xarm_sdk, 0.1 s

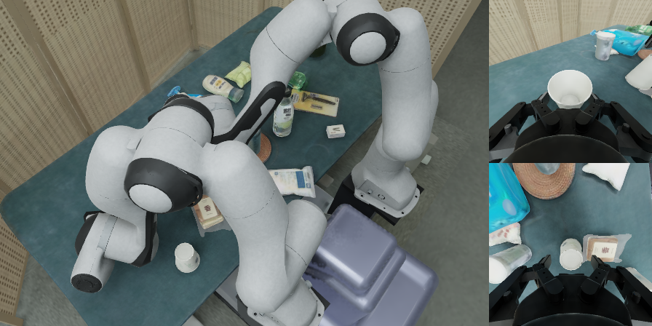R 398 177 96, 0 -2 -100, -93 36 0, 85. L 493 406 38, 61 -54 -57, -66 -75 0, 85. Camera -111 491 1121, 35 -38 -86, -72 -70 1
right.set_servo_cartesian([397.8, 177.2, 95.7, -179.8, -0.9, -111.1])
right.set_gripper_position(846)
left.set_servo_cartesian([492.6, 405.6, 37.8, 179.5, -54.9, -41.0])
left.set_gripper_position(848)

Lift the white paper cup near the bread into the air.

right.set_servo_cartesian([399.4, 178.1, 92.9, -179.9, -0.8, -111.2])
right.set_gripper_position(847)
left.set_servo_cartesian([485.6, 416.7, 46.7, 179.9, -54.9, -41.0])
left.set_gripper_position(850)
